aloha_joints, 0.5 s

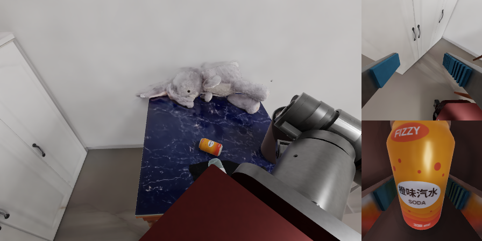R joints 100 -54 149 58 15 -91 -144, 38 -797 47, 13 -2 -99, -97 18 -14, 64. L joints -77 -90 105 -102 19 42 -23, 461 367 68, 75 -1 -66, 0 -100 1, 74. Torso joints 250. Base. Head -46 46. Camera 33 -55 784, 48 -51 -72, -72 -70 1
[-1.342, -1.564, 1.840, -1.773, 0.338, 0.741, -0.396, 1.00, 1.753, -0.940, 2.600, 1.019, 0.257, -1.580, -2.506, 0.87, 0.250, 0.000, 0.000, 0.000, -0.800, 0.798]

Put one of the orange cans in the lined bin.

[-1.342, -1.564, 1.840, -1.773, 0.338, 0.741, -0.396, 1.00, 1.753, -0.940, 2.600, 1.019, 0.257, -1.580, -2.506, 1.00, 0.250, 0.000, 0.000, 0.000, -0.800, 0.798]
